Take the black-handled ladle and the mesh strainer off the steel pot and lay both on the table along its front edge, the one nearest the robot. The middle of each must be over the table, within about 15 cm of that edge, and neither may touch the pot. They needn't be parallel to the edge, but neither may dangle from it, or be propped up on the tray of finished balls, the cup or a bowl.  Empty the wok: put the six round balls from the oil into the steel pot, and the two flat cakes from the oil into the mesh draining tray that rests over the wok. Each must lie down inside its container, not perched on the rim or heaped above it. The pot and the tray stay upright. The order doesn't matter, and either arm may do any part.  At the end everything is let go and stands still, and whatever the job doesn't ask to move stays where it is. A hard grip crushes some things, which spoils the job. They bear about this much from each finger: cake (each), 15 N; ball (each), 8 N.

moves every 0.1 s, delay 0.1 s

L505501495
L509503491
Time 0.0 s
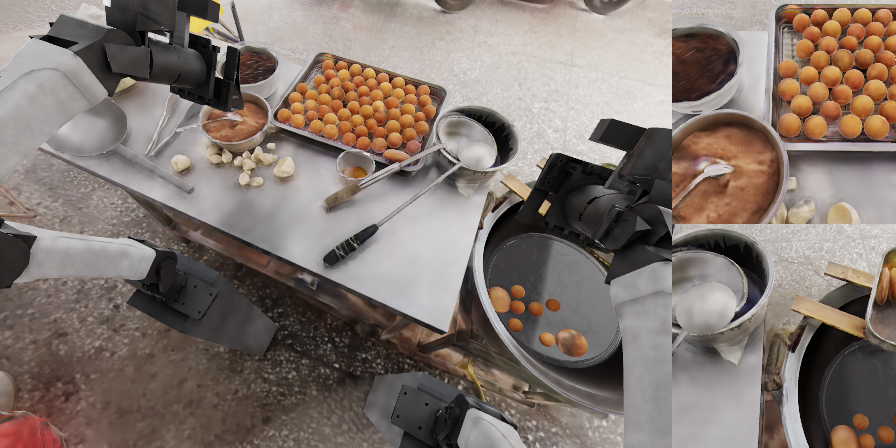C563 R584611310529569566591501459073 L446608373529567569592501460074

L519506481499501501500
L524511474498502501500
L532519464494505504500
L535527458491506506500
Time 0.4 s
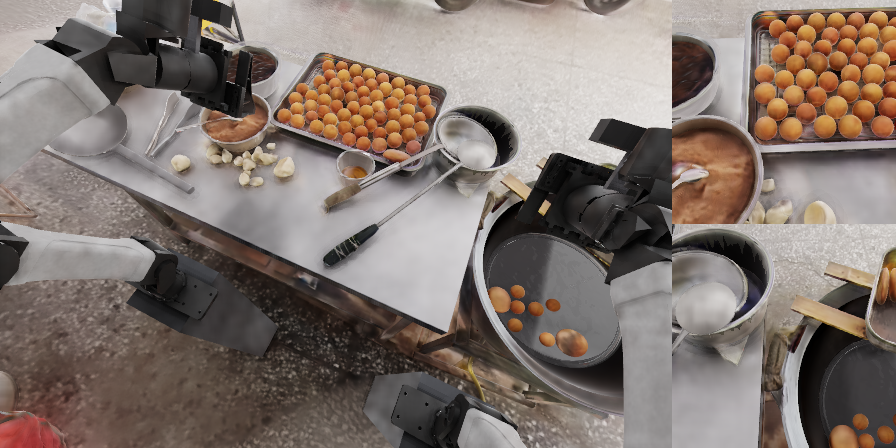C563 R584611310529569566591501459073 L454606368534565568589501455074

L541533452488510510500
L542539448485513513500
L543543447483516517500
L543539447483517517500
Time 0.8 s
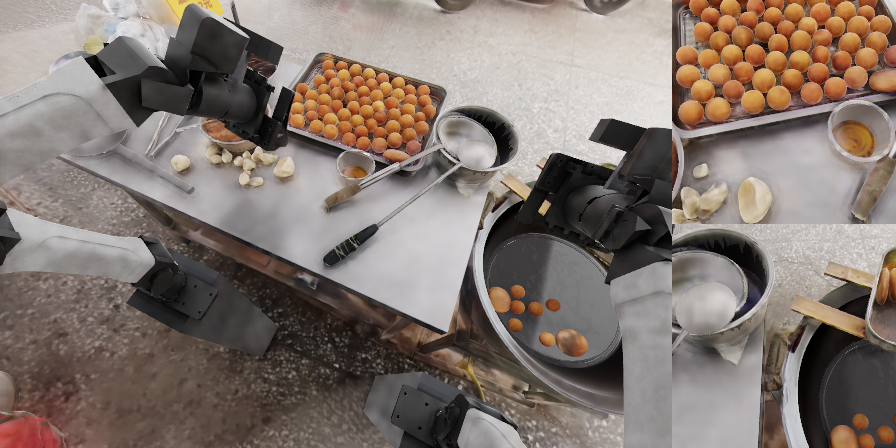C563 R584611310529569566591501459073 L471613353541573555579502439074

L545533449485517515477
L546532450486517514477
L544535451488515512489
L543536453489513511509
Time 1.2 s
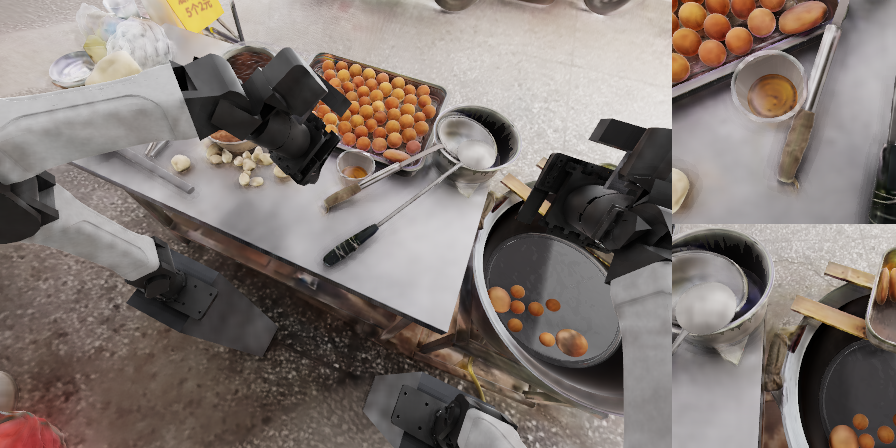C563 R584611310529569566591501459073 L489622337540584536564502423048

L537535460491508509500
L534532468494504506500
L527529478496500504500
L524527485498498502500
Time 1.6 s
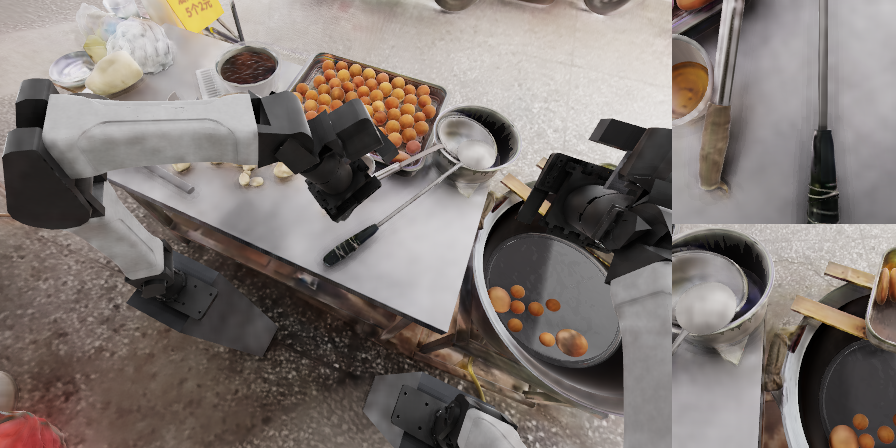C563 R584611310529569566591501459073 L502632324537590525554501416051

L519523493499497501500
L516521498
L510515501
L506511501
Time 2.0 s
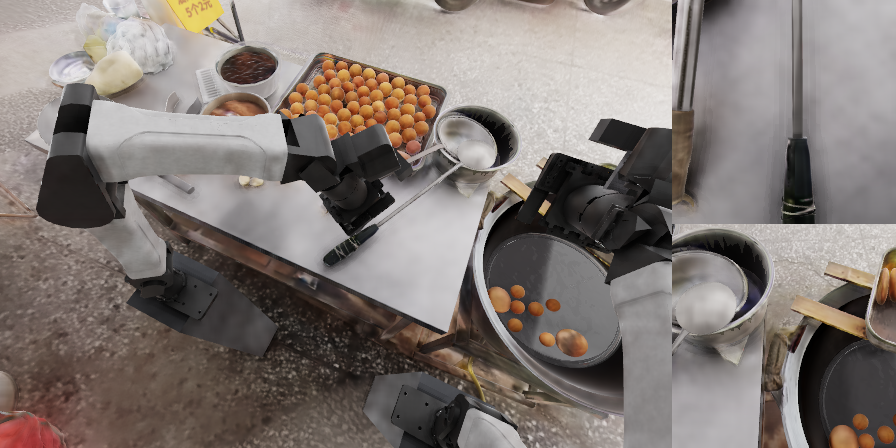C563 R584611310529569566591501459073 L507638321536590523554500416051

L503508501
L501508500
L500508500
L500508500
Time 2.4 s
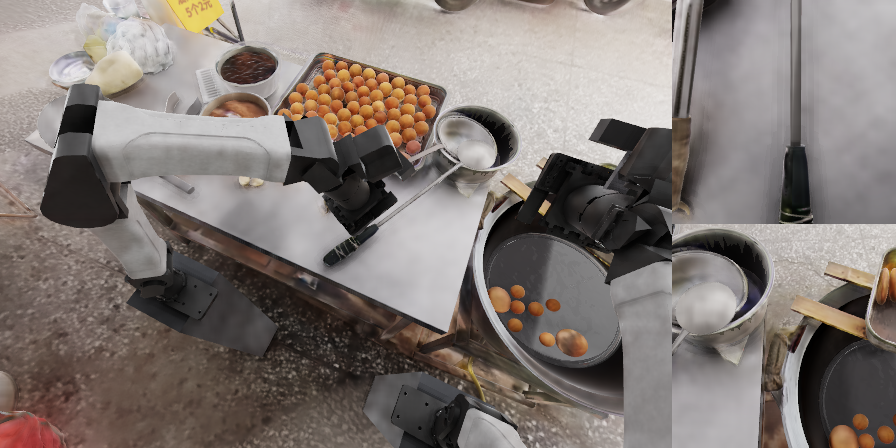C563 R584611310529569566591501459073 L509638322537590524555499417051

L499508500
L499505500
L500502500
hold
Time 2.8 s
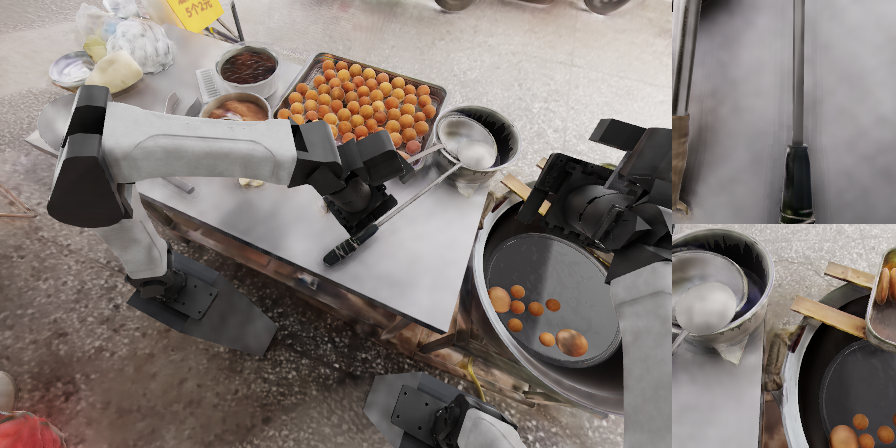C563 R584611310529569566591501459073 L509640322535590524556500417051

hold
L503506499
L507511498
L513523500
L517531502
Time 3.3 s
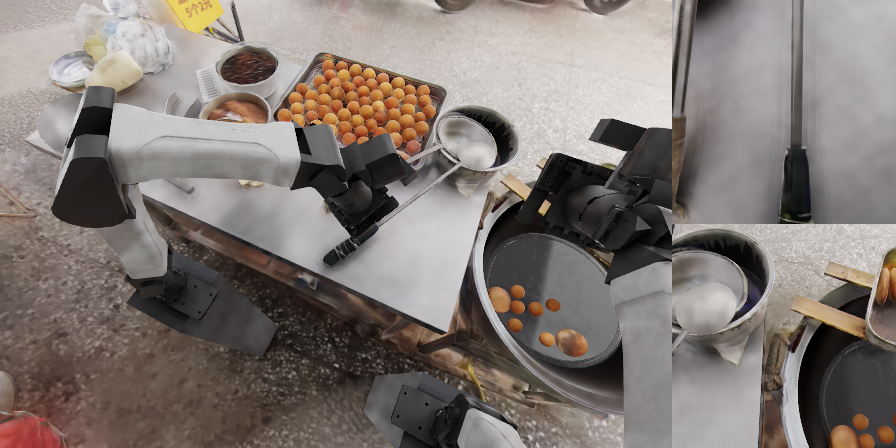C563 R584611310529569566591501459073 L510642322535590524556501417051

L518535506
L516535508
L513530508
L509525508
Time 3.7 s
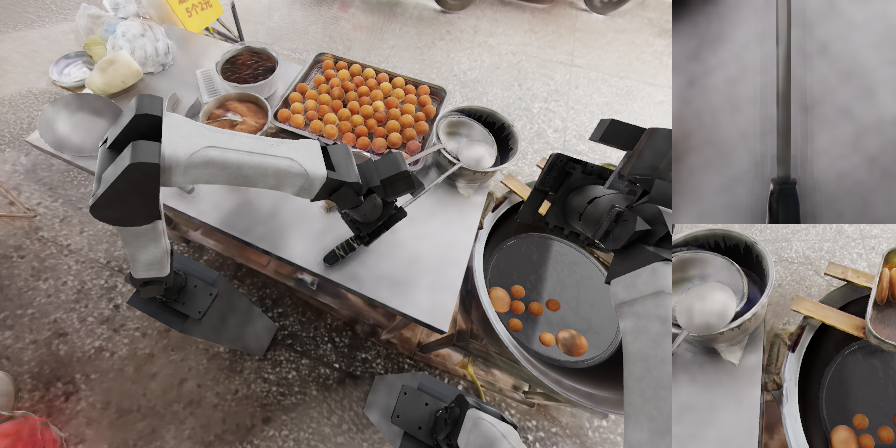C563 R584611310529569566591501459073 L516652322535591524556501417051

L505521506
L502519506
L499516506
L498515506
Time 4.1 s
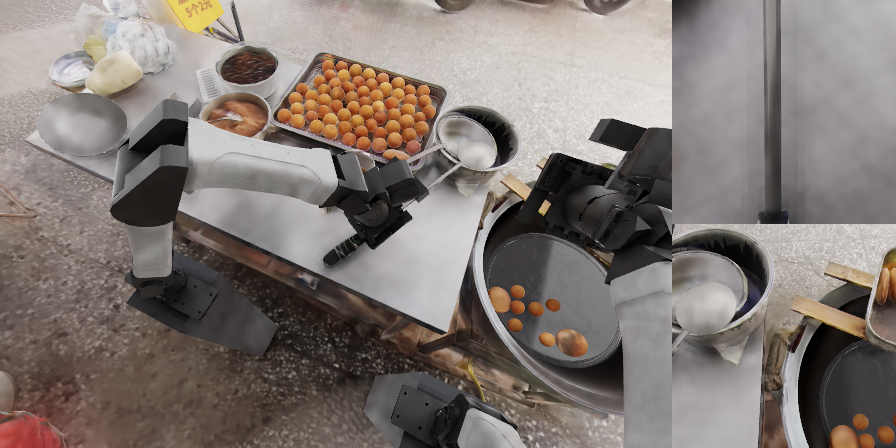C563 R584611310529569566591501459073 L519657323536590525556500417051

L495512505
L494510503
L493508502
L493508502
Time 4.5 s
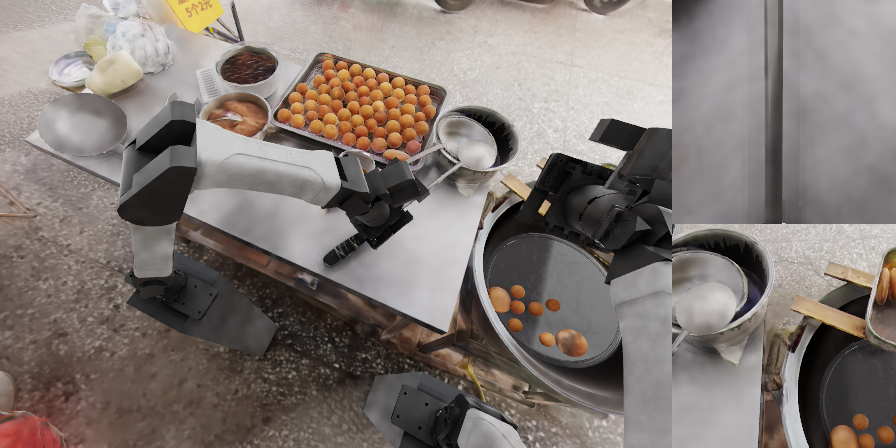C563 R584611310529569566591501459073 L520658324537589525556500417051

L492508502
L492508502499501503500
L492507502
L495505501
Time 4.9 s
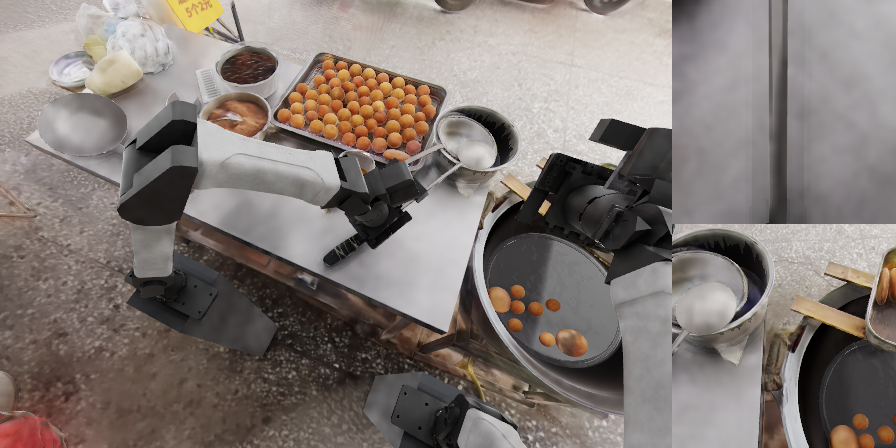C563 R584611310529569566591501459073 L519659325536590525556501417051

L497503499
L499502498
L499501498
hold
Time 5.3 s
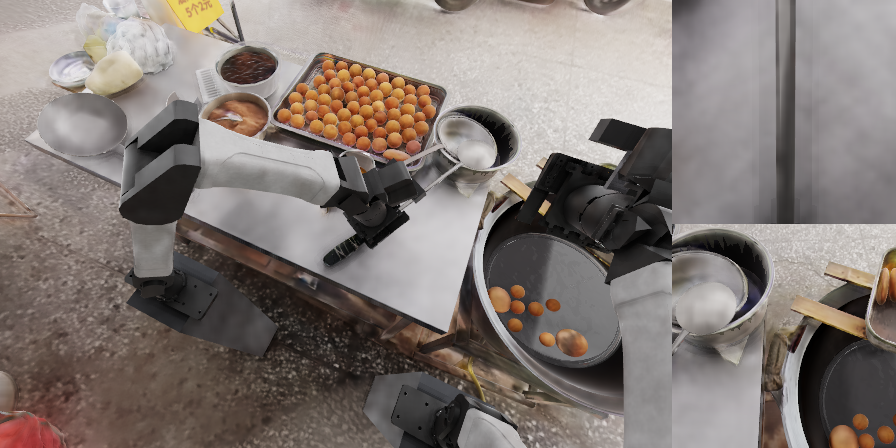C563 R584611310529569566591501459073 L518660325535590524556501417051

L499500499500500500460
L500499499500500500460
L500499499500500500471
L501499499500500500488
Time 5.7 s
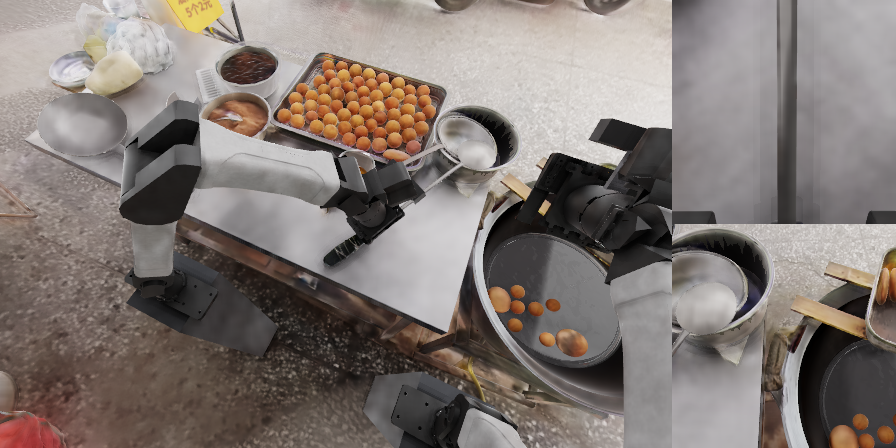C563 R584611310529569566591501459073 L518661325535591524555501417022

L500499500500500500489
L500499500500500500489
L502492501
L504485502
L505470503502500498490
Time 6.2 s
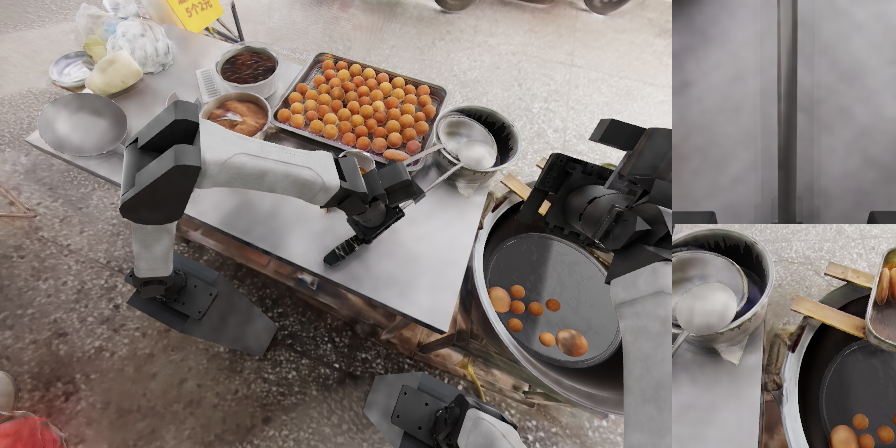C563 R584611310529569566591501459073 L518660325535591524555501417021

L507456504503500495490
L498445506505504493490
L488434509506508491490
L469439511505516493490
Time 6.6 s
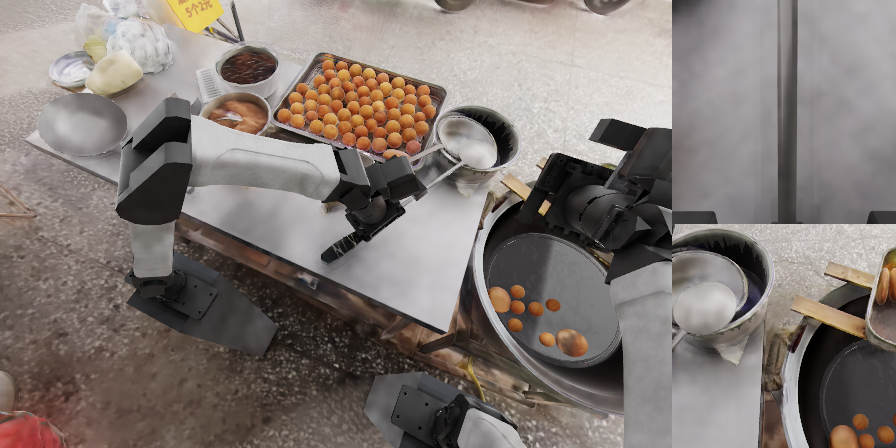C563 R584611310529569566591501459073 L516655325533591523554502416021

L453454514503522497490
L440475514502526503490
L436489511501528506490
L436491507500531507490
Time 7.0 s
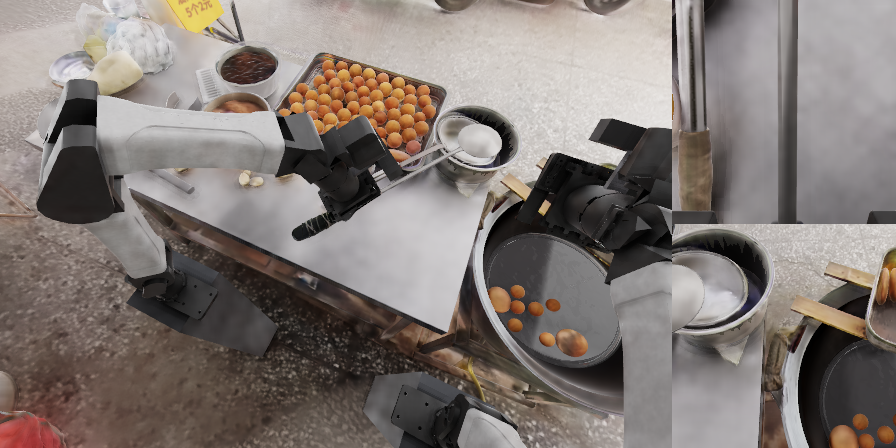C563 R584611310529569566591501459073 L502643330538590519539503408021

L439487506500532505490
L442484507500533503490
L441485507501533503490
L441487506500533503490
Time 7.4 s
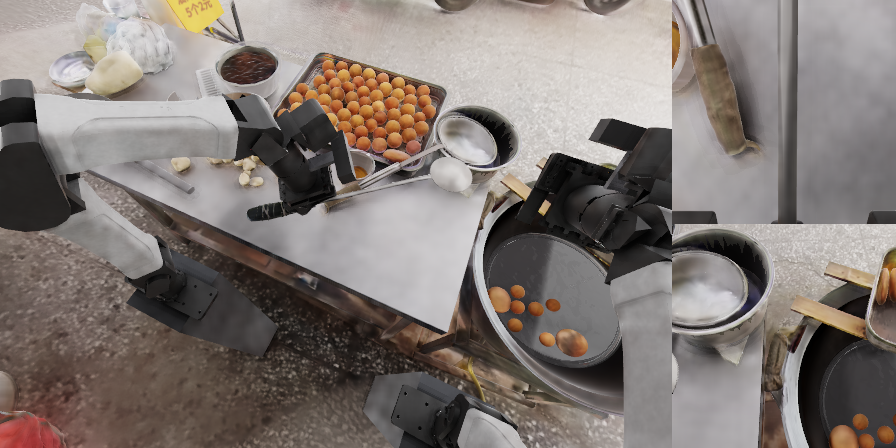C563 R584611310529569566591501459073 L480642333533594506513502401021

L441490505500532504490
L443497504500532504490
L445503503500531504490
L452519501500529504490
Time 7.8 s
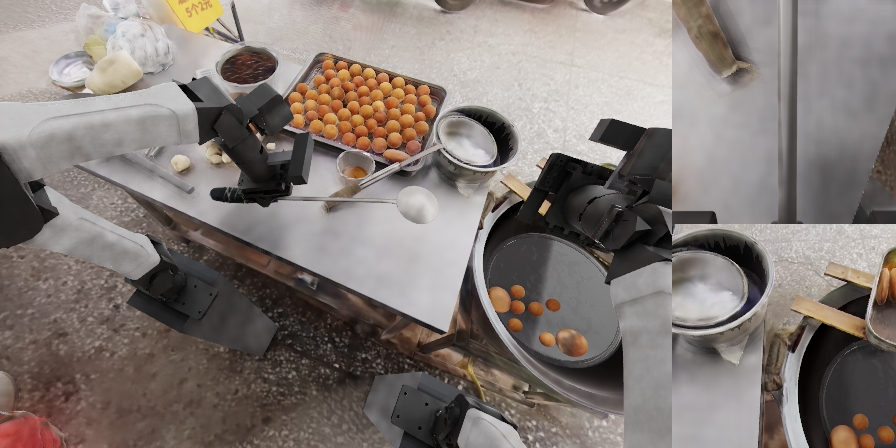C563 R584611310529569566591501459073 L461641336528596497487500401021

L460530502500526502490
L475536502501520500490
L489534505502515497490
L503526510505511494490
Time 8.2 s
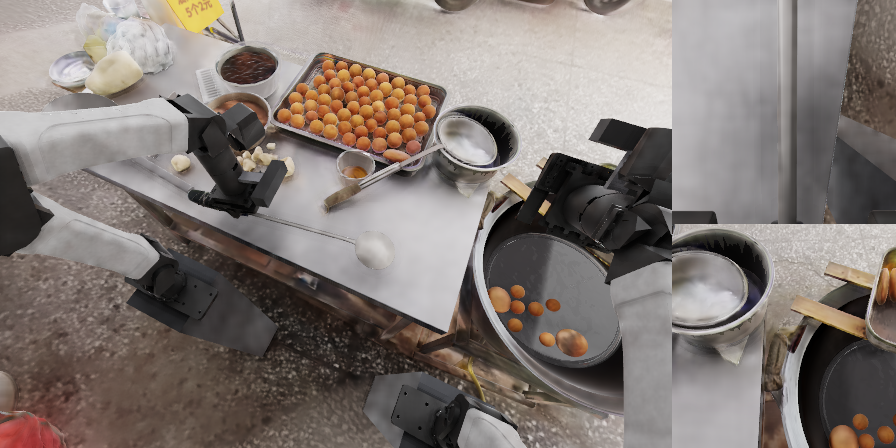C563 R584611310529569566591501459073 L445652334518597486468492406021

L509522512506507493490
L510517512505504494490
L509513511504503494490
L508509510504502495490
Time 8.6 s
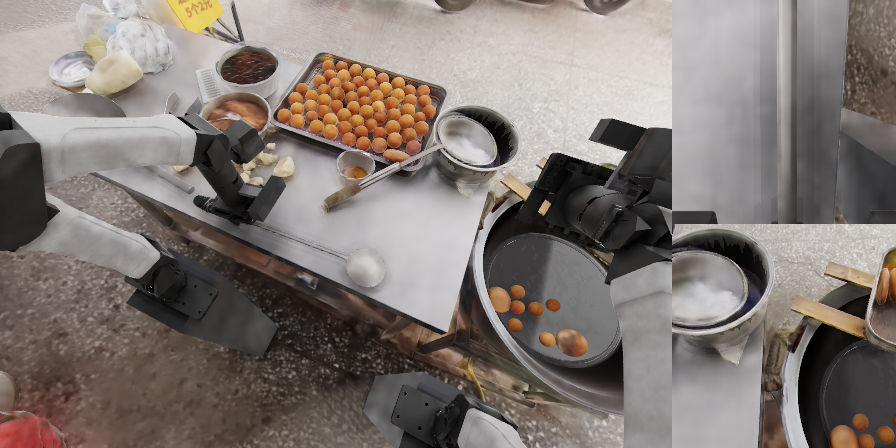C563 R584611310529569566591501459073 L444660334518597485461493408021

L507507508504501495490
L507504506503501496490
L507501506502501496490
L506499506502501496490
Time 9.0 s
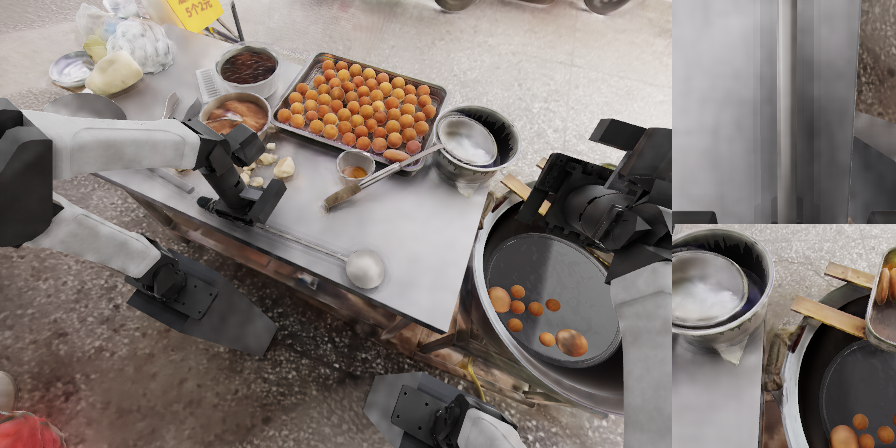C563 R584611310529569566591501459073 L445663335519597486460495409021

L506498505502500496490
L506498505502500496490
L506498505502500497490
L506498505502500497490
L506498505502500497490
L506498505502500497521
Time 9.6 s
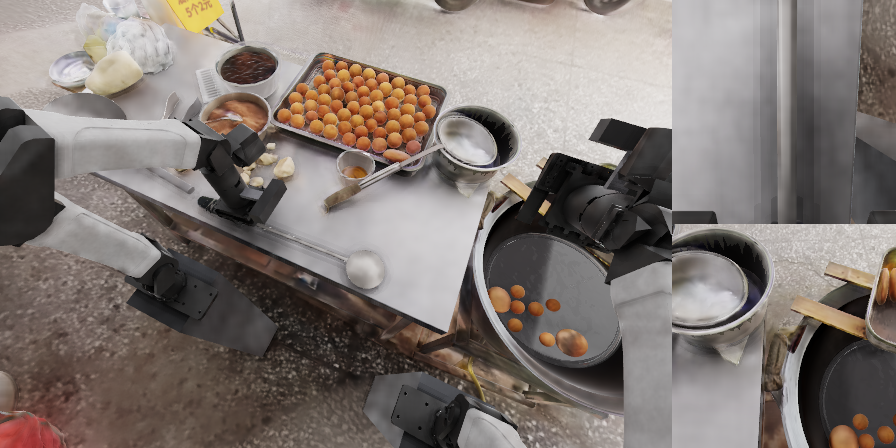C563 R584611310529569566591501459073 L445663336519597486459495409021

L506498505502500497521
L506498506503500496517
L510499514506500495500
L508499512505500496500
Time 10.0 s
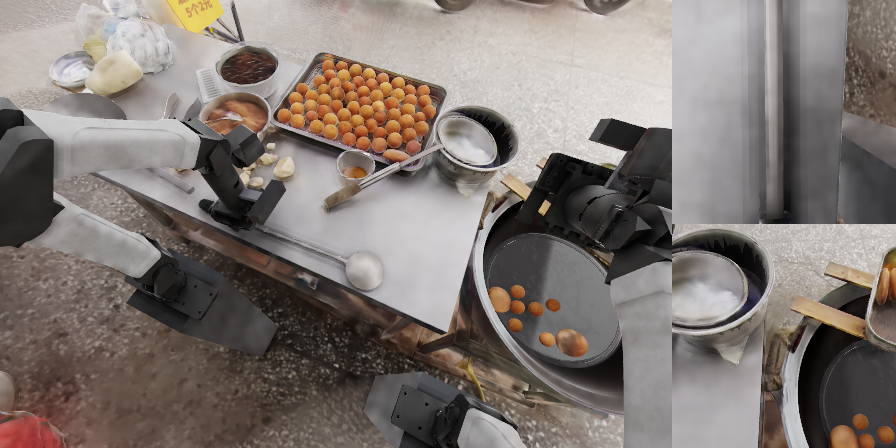C563 R584611310529569566591501459073 L445663335520597485460494409042

L503499506503500498500
L501491502
L500484500
L504469500
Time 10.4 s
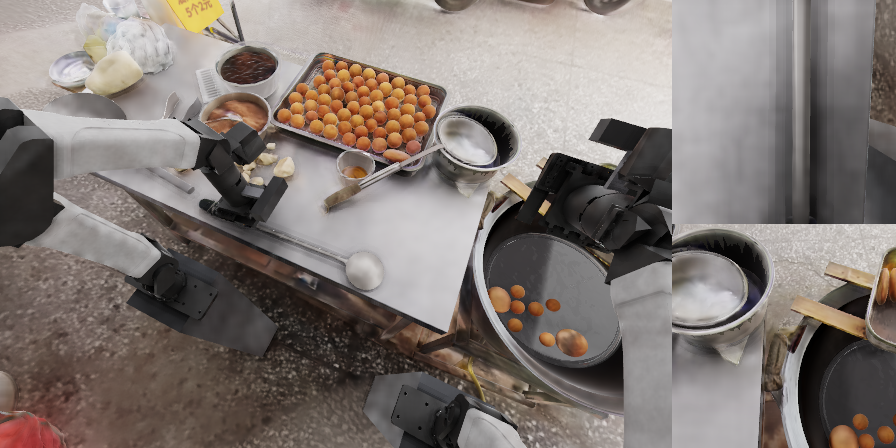C563 R584611310529569566591501459073 L446663337522597488459498409042

L510454503
L525442506501497499500
L535437505499494498500
L547443505497485496500
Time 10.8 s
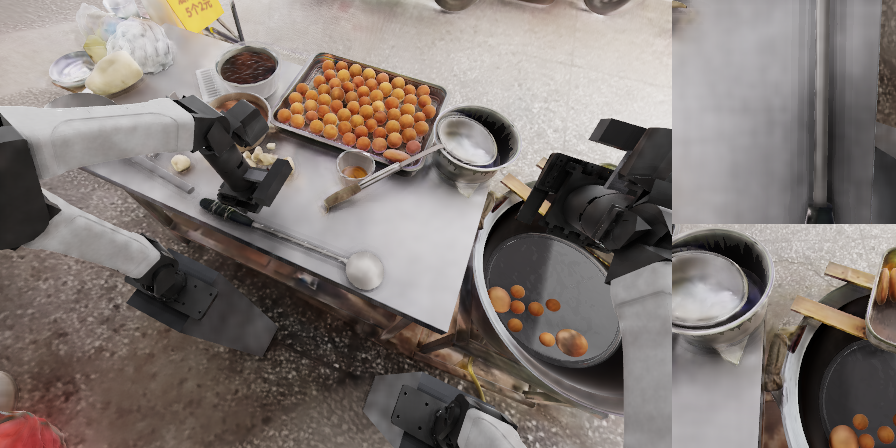C563 R584611310529569566591501459073 L453650341526596491459503409042

L552453505494476493500
L556467504492468491500
L557474504492464488500
L562479508493462485500
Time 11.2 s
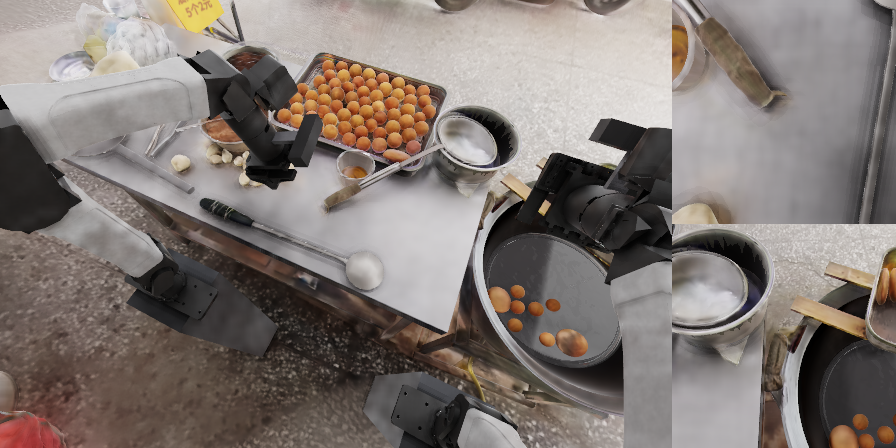C563 R584611310529569566591501459073 L471635346536593498478506403042

L568481513495461483500
L575484518496462483500
L580486522497463483500
L576491522498470486500
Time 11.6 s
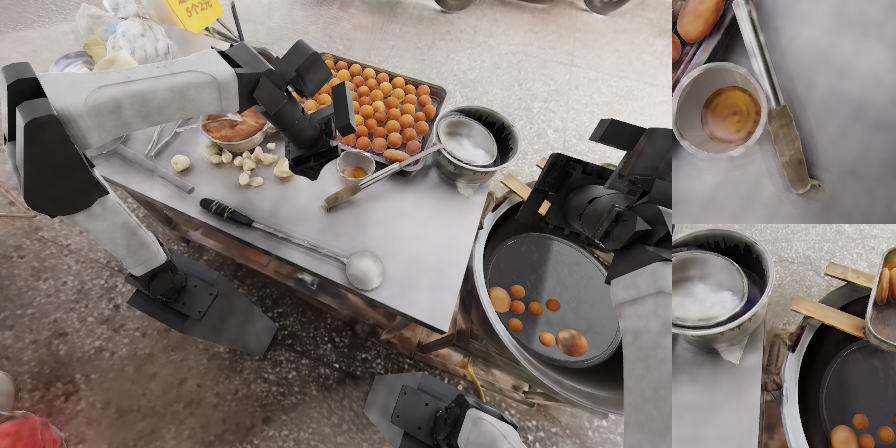C563 R584611310529569566591501459073 L492632350548588508512503401042

L569495521499477490500
L555499518500485494500
L544502514500490496500
L529505509500493498500
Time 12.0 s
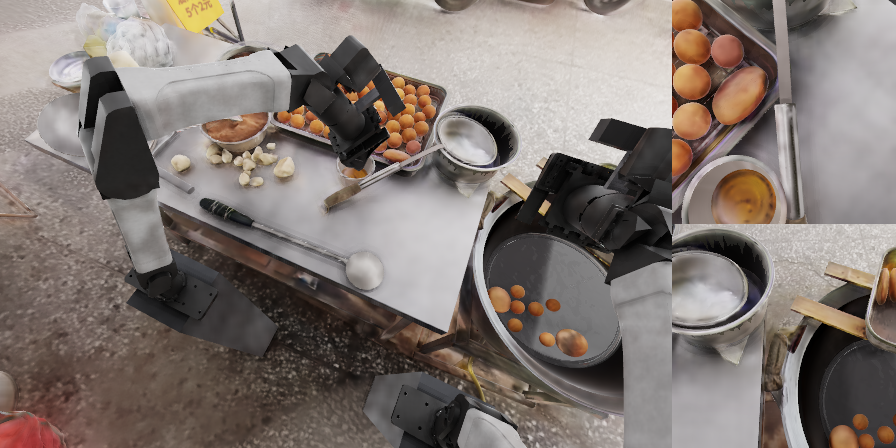C563 R584611310529569566591501459073 L513633356553583517530500405042

L522507506499495499500
L513504503500497500500
L509500501
L505496499
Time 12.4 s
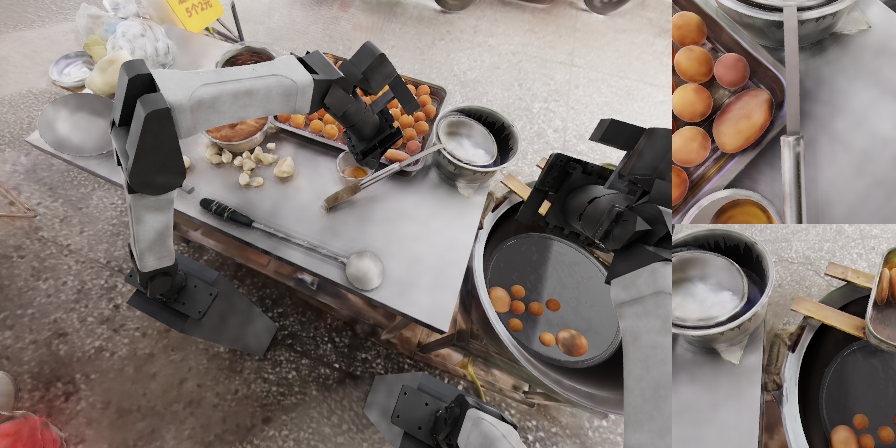C563 R584611310529569566591501459073 L519636359553583519534499406042

L505495498
L505495498
L504495498
L503496499
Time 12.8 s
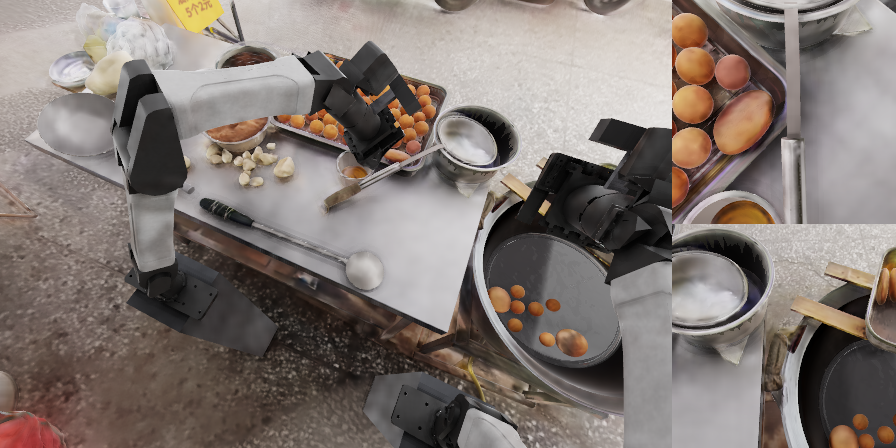C563 R584611310529569566591501459073 L520635359553582519534500406042

hold
L499502499
L498503499
L498503499
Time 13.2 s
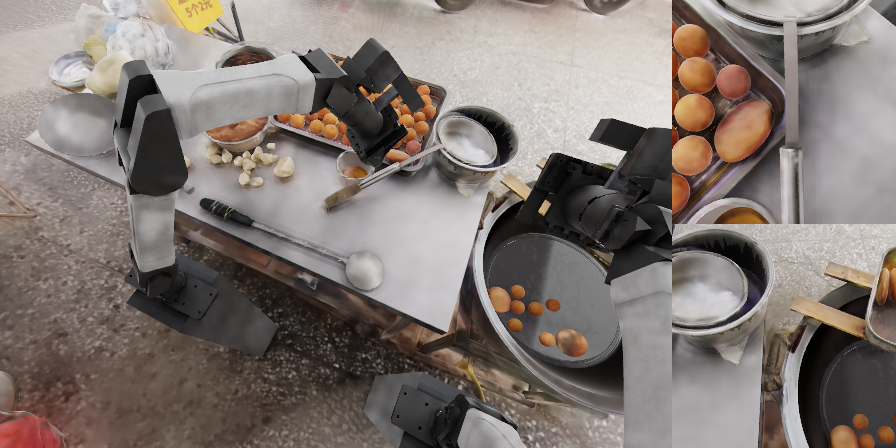C563 R584611310529569566591501459073 L521634359554582520535500406042

L498502498
L498500499
hold
hold
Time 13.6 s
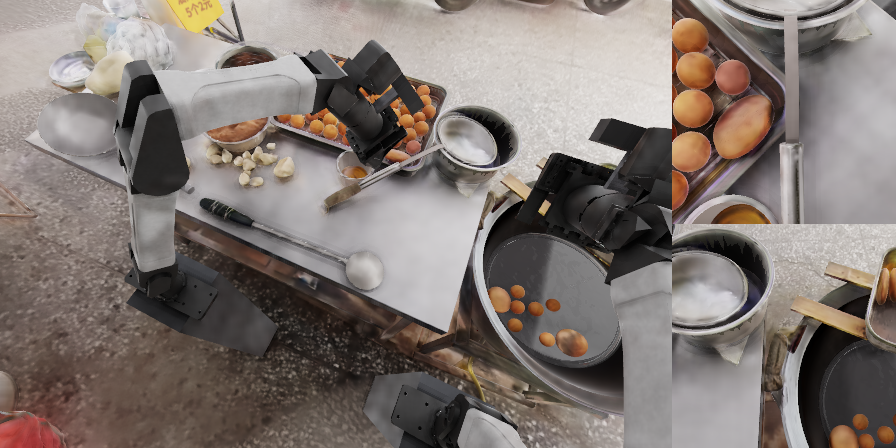C563 R584611310529569566591501459073 L520635359553582520535500406042

hold
L504504499
L509509498
L517520499500499500500
L524529502
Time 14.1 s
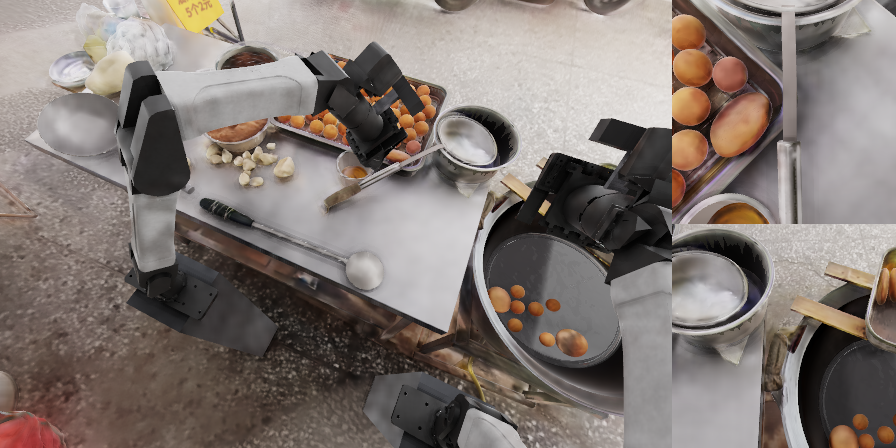C563 R584611310529569566591501459073 L521636358552583519535500406042

L527532506
L527530510501498497500
L524521512502498496500
L523513512503498495500
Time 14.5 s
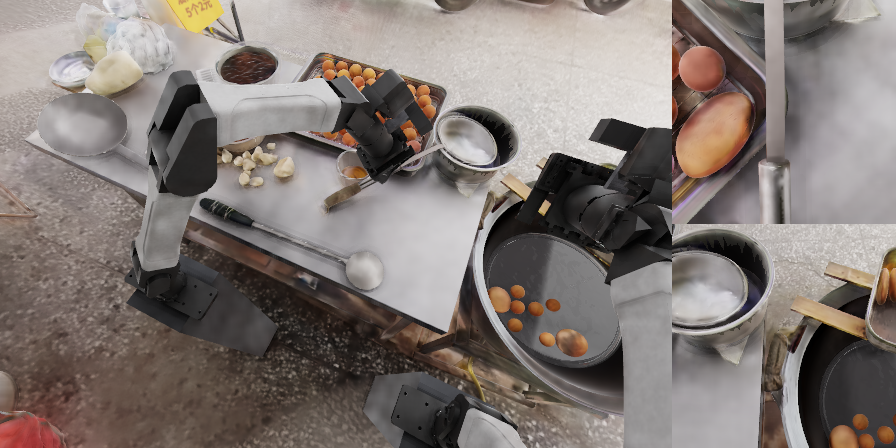C563 R584611310529569566591501459073 L526648358549585518535499406042

L520507510503499495500
L518505508502500495500
L515505507502500496500
L513505506502500497500
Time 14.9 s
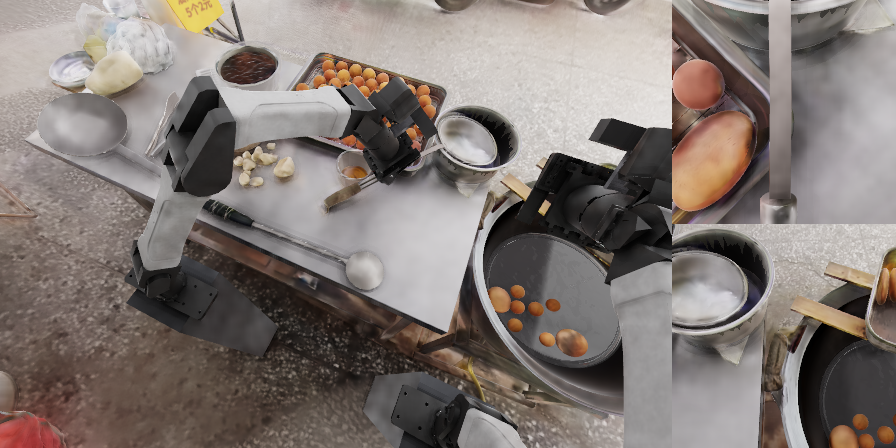C563 R584611310529569566591501459073 L530652360551584519536499407042

L510503504501500497500
L508501503501500497500
L507499503501500497500
L506499503501500497500
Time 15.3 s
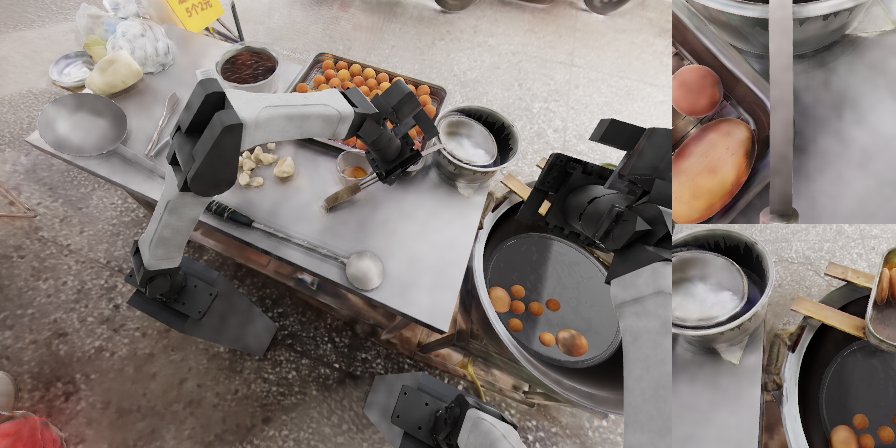C563 R584611310529569566591501459073 L532653360551584519536499407042

L506499503
L506499502
L505500502
L503500501
L502501500
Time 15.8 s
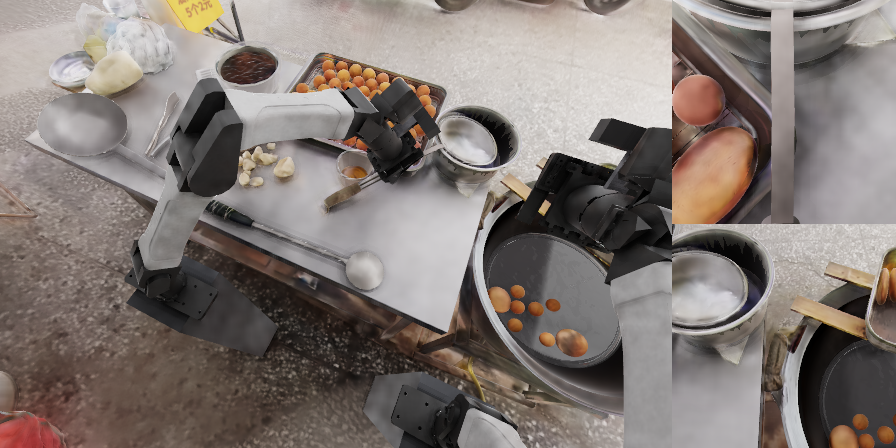C563 R584611310529569566591501459073 L533653361553583520536500407042

L500502500
hold
hold
hold
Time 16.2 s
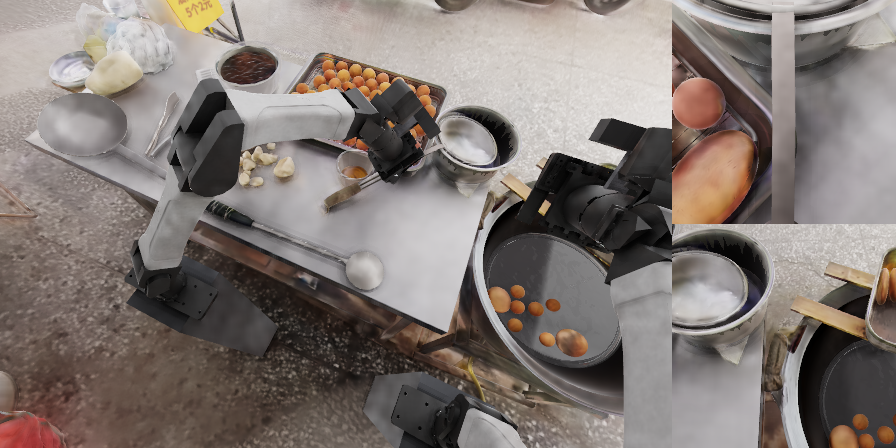C563 R584611310529569566591501459073 L533653361553582520536500407042

L499500500500500501466
L499500500500500501466
L499500499500500501479
L499500499500500501491
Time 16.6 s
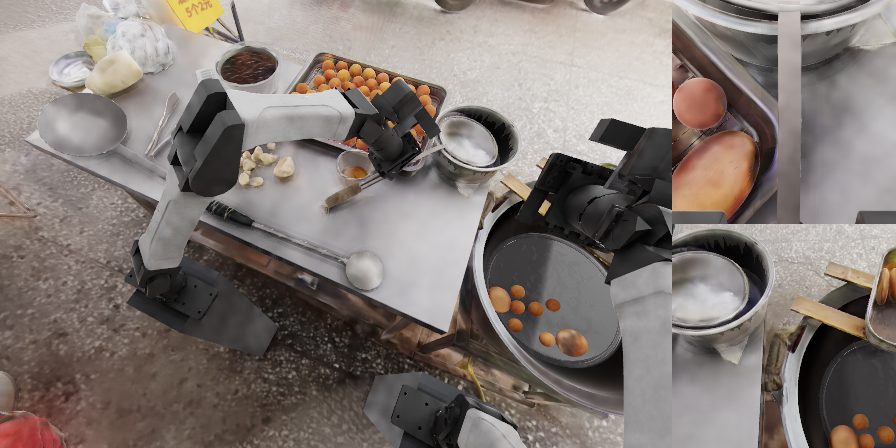C563 R584611310529569566591501459073 L533653362553582521537500407017

L499500499500500500491
L499500499500500500491
hold
hold
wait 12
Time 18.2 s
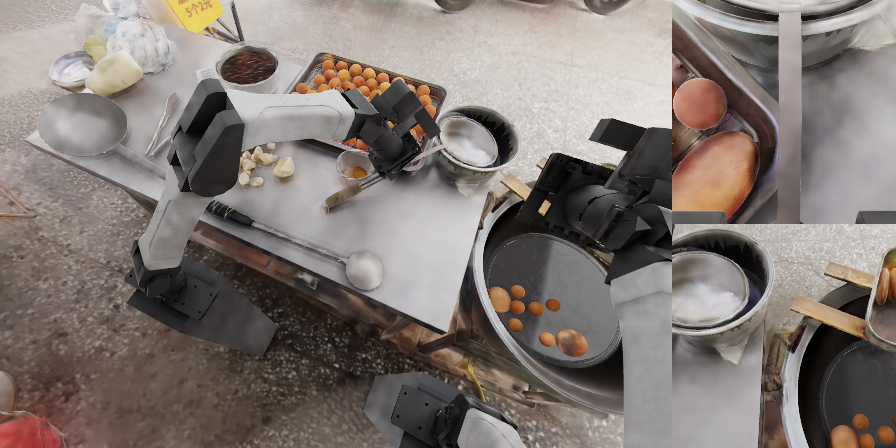C563 R584611310529569566591501459073 L533653362553582521537500407017

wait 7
L502494497
L505488494
L507473492
L509457492500500498490
L510439494502501495490
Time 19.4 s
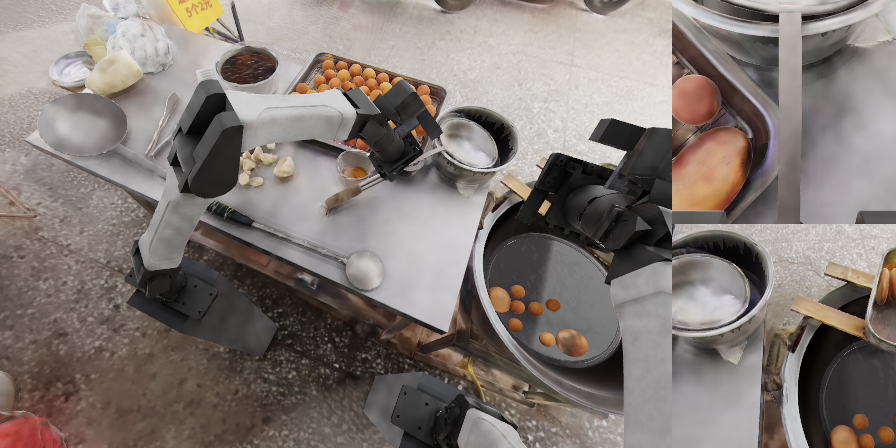C563 R584611310529569566591501459073 L533651359551584520537500407017

L510427498504501491490
L496427490504508492490
L482428481504515493490
L468444469503524496490
